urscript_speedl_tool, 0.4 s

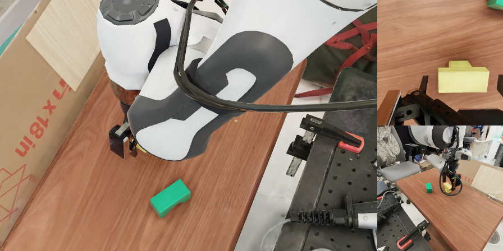R -68 823 408, 0 100 0, -58 0 -82, 88. Camera 863, 0 89 46, 100 0 0

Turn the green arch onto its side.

speedl(in_tool([0.030, 0.050, -0.054, 0.24, 0.33, -0.51]), a=5)
rq_move(78)
